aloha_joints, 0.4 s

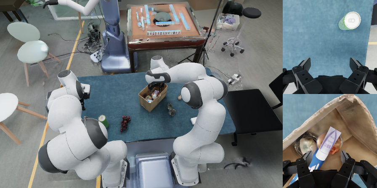R joints -13 23 31 -115 -13 126 -27, 545 -95 131, -14 -2 -99, 12 -99 1, 64. L joints 13 -20 14 -146 6 126 65, 374 440 249, 0 0 -100, -100 -4 0, 85. Camera -181 38 1169, 56 -1 -83, -5 -100 -2
[0.224, -0.344, 0.244, -2.544, 0.099, 2.204, 1.131, 1.00, -0.230, 0.404, 0.533, -2.000, -0.230, 2.197, -0.473, 0.75]

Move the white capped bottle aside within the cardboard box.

[0.224, -0.344, 0.244, -2.544, 0.099, 2.204, 1.131, 1.00, -0.202, 0.492, 0.492, -2.027, -0.295, 2.315, -0.436, 0.75]
